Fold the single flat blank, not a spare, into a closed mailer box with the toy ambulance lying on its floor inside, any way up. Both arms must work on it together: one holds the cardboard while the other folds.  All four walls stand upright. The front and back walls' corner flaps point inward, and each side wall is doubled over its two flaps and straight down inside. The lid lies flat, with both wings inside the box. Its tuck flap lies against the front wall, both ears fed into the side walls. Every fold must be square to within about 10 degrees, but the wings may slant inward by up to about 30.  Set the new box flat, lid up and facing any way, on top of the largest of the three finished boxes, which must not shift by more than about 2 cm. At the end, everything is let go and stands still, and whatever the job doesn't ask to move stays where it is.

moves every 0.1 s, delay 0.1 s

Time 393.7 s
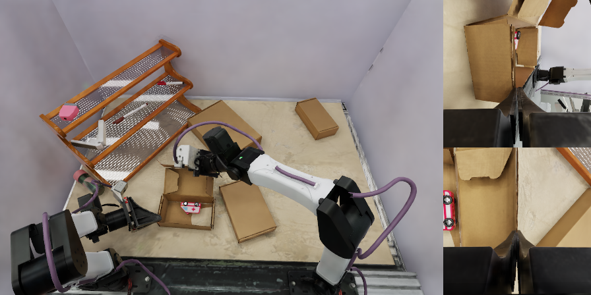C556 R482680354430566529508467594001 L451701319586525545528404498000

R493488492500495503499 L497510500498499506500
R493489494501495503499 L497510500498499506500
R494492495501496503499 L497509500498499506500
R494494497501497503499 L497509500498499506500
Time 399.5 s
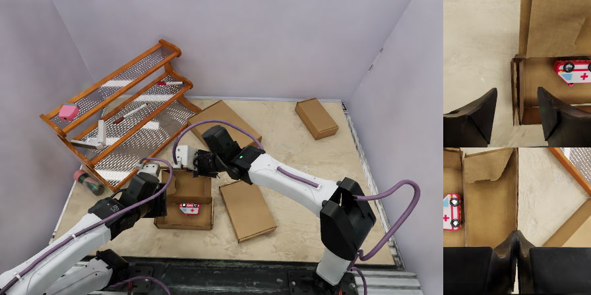C556 R479677351427564524503468595001 L450698327508581558600492498050

L506495501500501497500
L504496501
L502496501
L501496502
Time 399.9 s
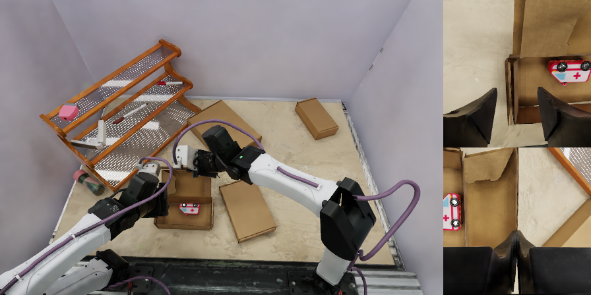C556 R479677351427564524503468595001 L451698327511581558599488498050

L500497502
hold
hold
L498501499
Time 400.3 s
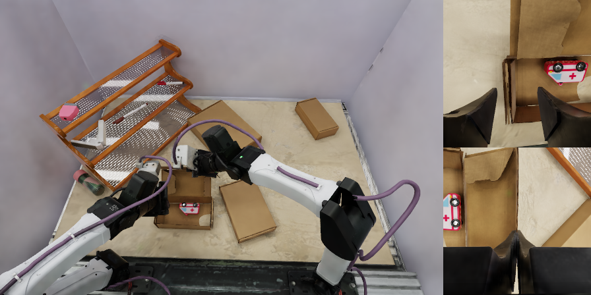C556 R479677351427564524503468595001 L452696328512580559599487498050

L499501499
L499501499
L499502499
L498502499
L498502499
L498501499
L499501499
L499504499501500501500
L499506500
L499513499502500501495
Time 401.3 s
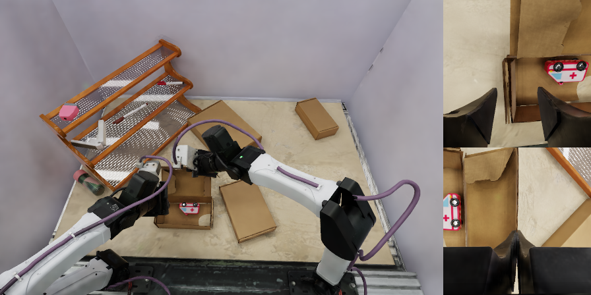C556 R479677351427564524504468595001 L452697328512580558599487497050

L498520498502499501495
L498526497502499501491
L498525499502499501494
L499517502503498500500
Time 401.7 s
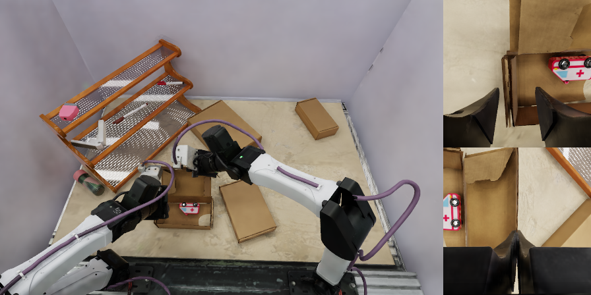C556 R479677351427564524504468595001 L452701326512581558599488496045

L500515504503498500494
L500514503502498500494
L499515502
L497514500
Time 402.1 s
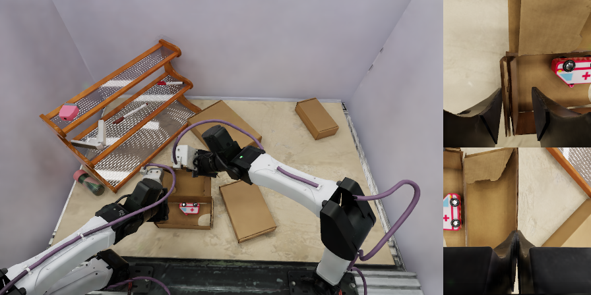C556 R479677351427564524504468595001 L452705326512581558599489496036

L497511500
L496508500501498501493
L495507500501498501493
L494506500501498501488
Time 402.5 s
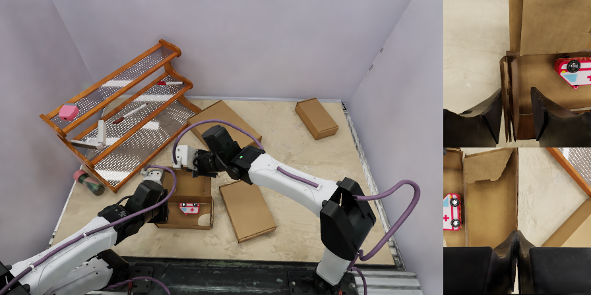C556 R479677351427564524504468595001 L452707326511581558599489496034

L493506500501498501492
L493506500501499500487
L493506499501499500492
L493506499501499499489
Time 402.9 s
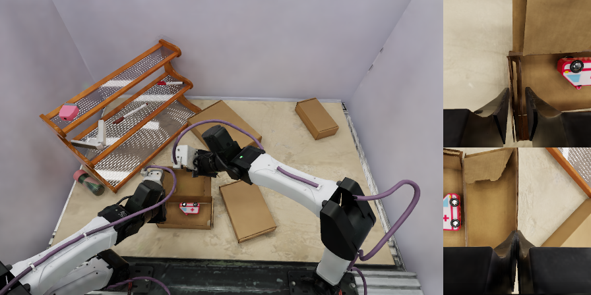C556 R479677351427564524503468595001 L451707326510581558599490496017

L495505499501499499494
L495505499501499499494
L498505499
L498505499
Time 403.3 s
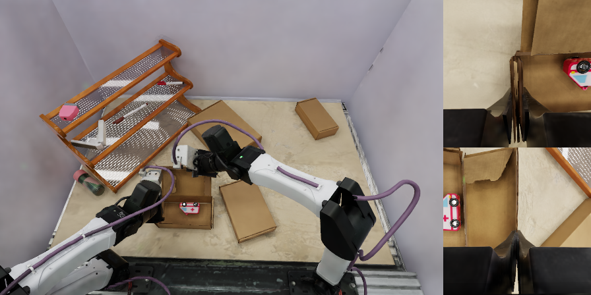C556 R479677351427564525503467594001 L450707326509581558600491496009

L498505499
L498505499
L498505499
L498505499
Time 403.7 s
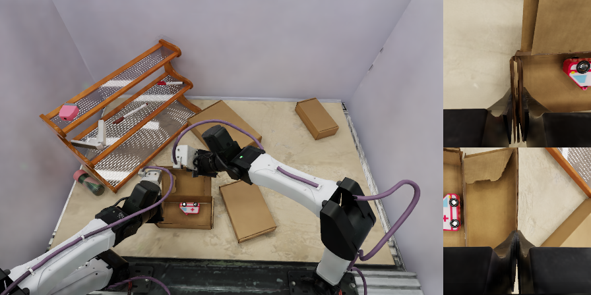C556 R479676351427564525503467594001 L450708326510580559599490496008

L498505499
L498504498
L498504498
L498505498
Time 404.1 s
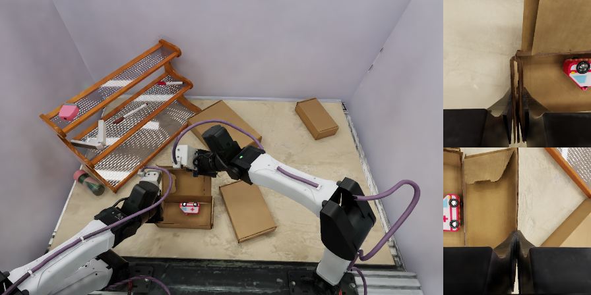C556 R479676352427563525504467594001 L450708326511579560599489496009

L498504498
L498505498
L498504498
L498504498
L498504498
L498504498
L498504498
L498505498
L498504498
L498504498
L498504498
L498504498
L499503499498499500515
L499502499498499500515
L499501498498499501512
L500498499
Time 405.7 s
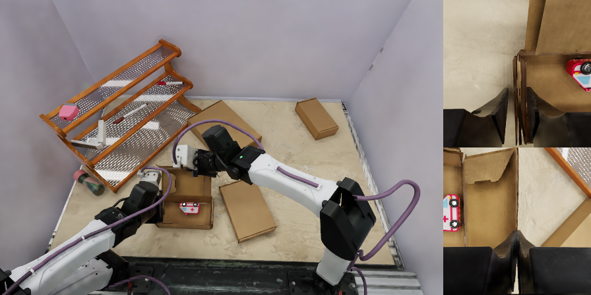C556 R479676351427563525504468595001 L449709326510580559599490497022

L499491497498500501500
L498484496
L497474496
L498463499501499501500
L499456502506499501500
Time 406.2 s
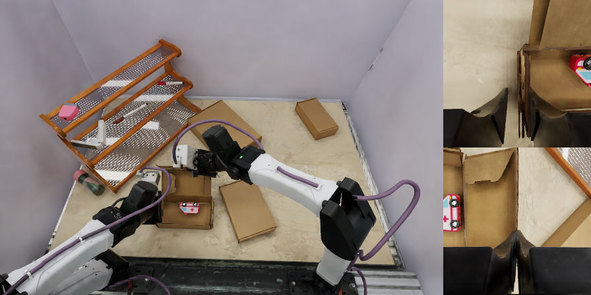C556 R479676351427563525504468595001 L448706325509581558600491497023

L498456500509498502500
L498461498510498503500
L498463499510498503500
L498471502509496503500
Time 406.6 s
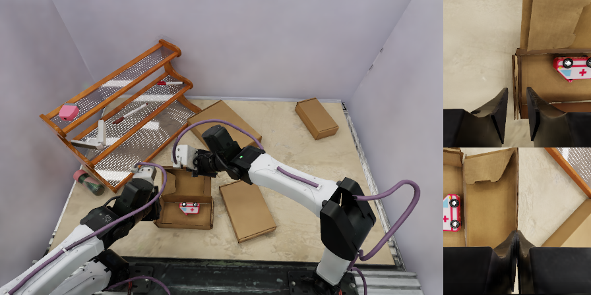C556 R479676351427563525504468595001 L449696325511576564599489496023

L496477505508494502500
L498479508512491501519
L499478511516488500519
L503477513520488499533
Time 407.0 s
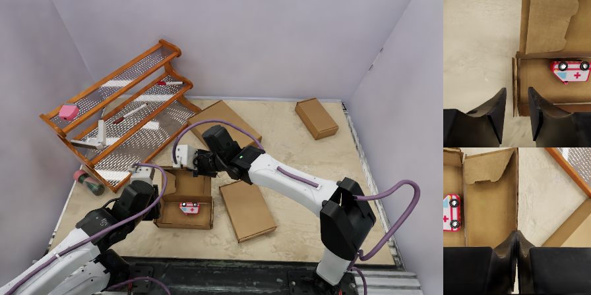C556 R479676351427563525504468595001 L449692326508571570600491498034

L504478515522487499519
L505485519519489500525
L506488523516491501512
L505488522512492501509
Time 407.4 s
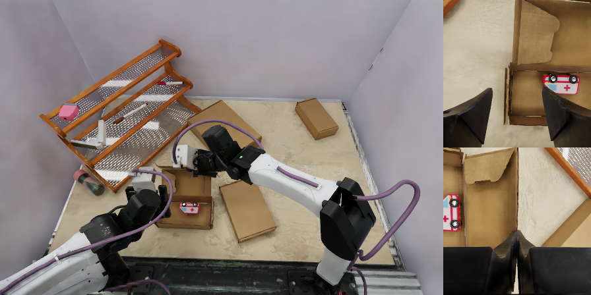C556 R479676351427563525504468595001 L452689328505559581599490502066

L505491520509494502512
L504492517508496502511
L504492515507497502508
L504492514507497502500
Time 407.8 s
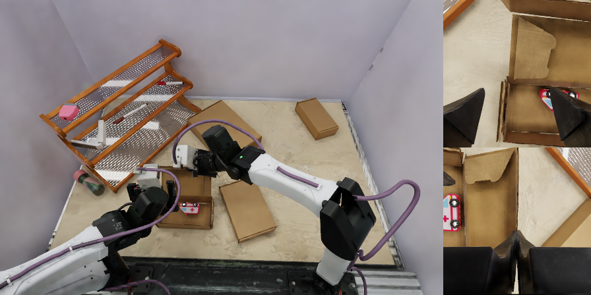C556 R479676351427563524504468595001 L454690333500555584599491505082

L503493512505498504500
L503495511504498505500
L501496510503498505500
L501495508503498504500
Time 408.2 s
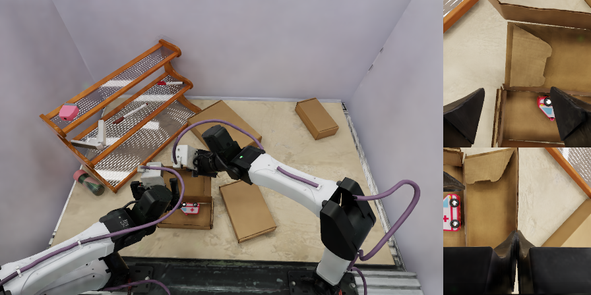C556 R479676351427564524504468595001 L455691335499554584600493506082

L501492507504499503500
L500490505504499502500
L500489504504499502500
L499491503503498502500
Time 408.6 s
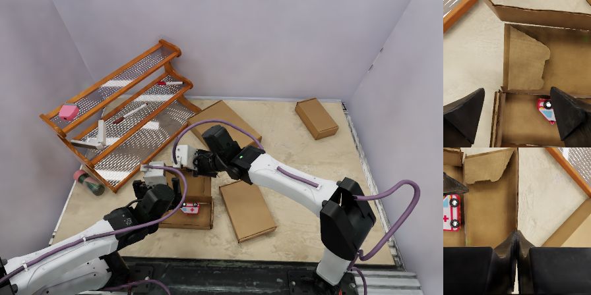C556 R479676351427564524504468595001 L456692336498553585600494506082

L499491503503498502500
L499491503503498502500
L500492503
L502493502
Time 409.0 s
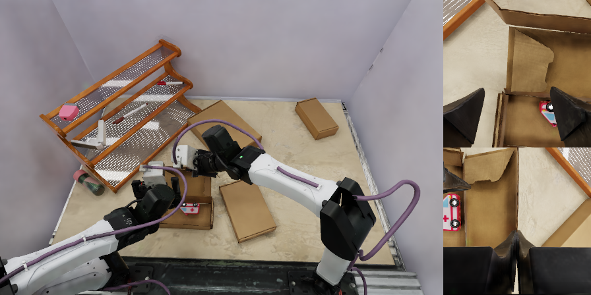C556 R479676351427564524504468595001 L455691337496552585600496508082

L502495502
L502497501
hold
hold
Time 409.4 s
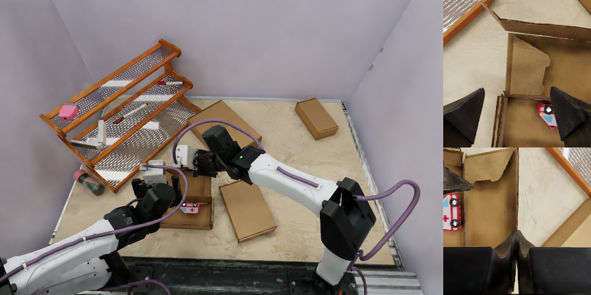C556 R479677351427564524504468595001 L455689338495550586600496508082

hold
L500502499
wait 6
L501502501500501500500
L502503503500501499500
L503507507
L504511511
L504512512
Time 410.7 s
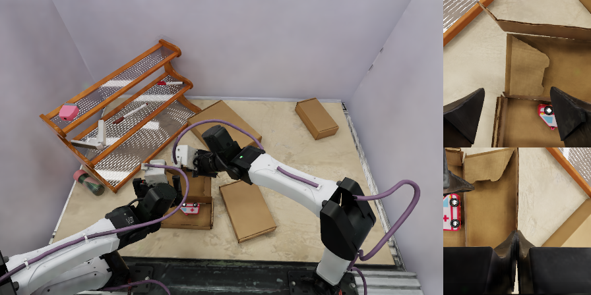C556 R479677351427564524504468595001 L455689338495550586600497508082

L501513510
L500510506500501498500
L499507503
L497505502
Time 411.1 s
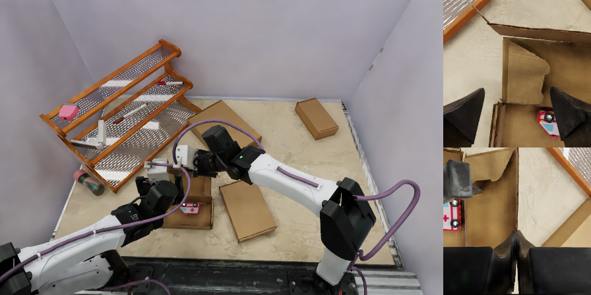C556 R479677351427564524504468595001 L456692341495551586600497508082

L494505501
L491506499
L489505498
L489502497
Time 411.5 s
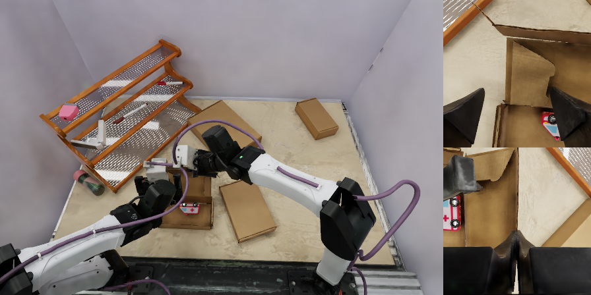C556 R479677351427564524504468595001 L454693341494551586600498508082

L489500497500501498500
L490499495
L490501493
L489503491
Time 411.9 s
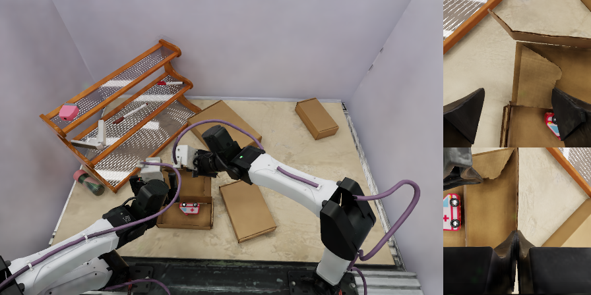C556 R479677351427564524504468595001 L452691341496549587600495507082

L489504490497501501500
L488505490497501501495
L488505490497501501495
L487505491497500501488
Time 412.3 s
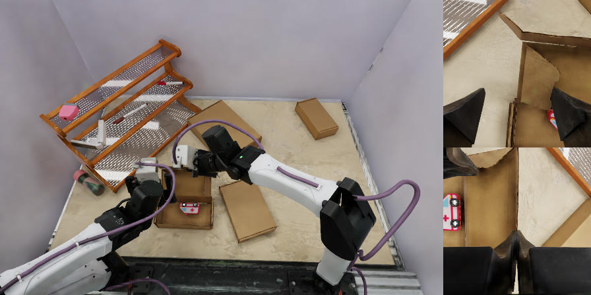C556 R479677351427564524504468595001 L450688340496549587600495507080

L488506492497500501491
L490508494497500501493
L493508495497501501500
L495509496
